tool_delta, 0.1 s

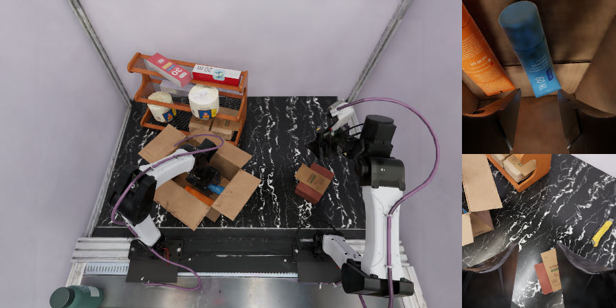R 244 623 419, -51 42 75, 82 0 57, 44. L -93 926 400, 9 100 4, 56 -9 83, 48. Camera 975, -2 86 51, 100 2 0

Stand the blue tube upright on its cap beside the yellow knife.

R500500500500500500499 L509499503493503493501
